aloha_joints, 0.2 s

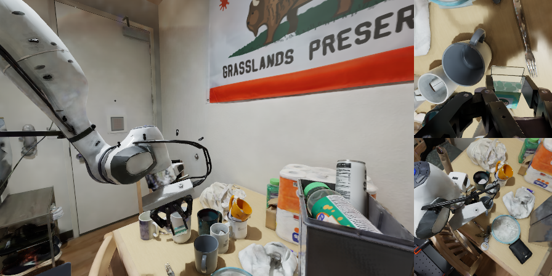R joints -26 -1 24 -150 -20 163 -52, 495 -15 176, 26 -11 -96, -89 37 -28, 39. Camera 248 -463 534, 62 77 -12, 78 -63 0
[-0.461, -0.024, 0.426, -2.622, -0.343, 2.845, -0.916, 0.44]

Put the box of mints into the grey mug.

[-0.454, -0.010, 0.431, -2.507, -0.481, 2.690, -0.994, 0.00]
